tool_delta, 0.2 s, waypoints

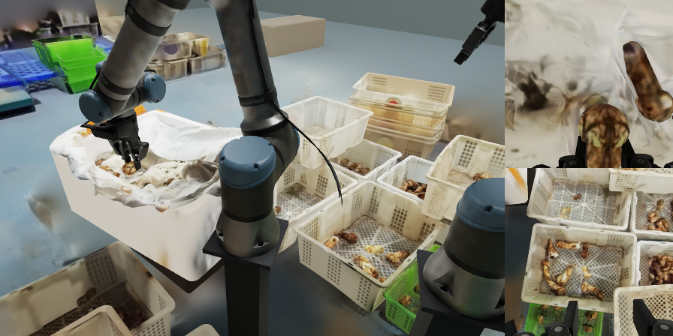R 564 227 946, -27 93 23, 64 0 77, 50. L -377 556 935, 0 100 0, -93 0 38, 30. Camera 979, 0 52 86, 100 0 0

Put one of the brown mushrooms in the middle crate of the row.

R500500500500500500499 L500501464500500500499
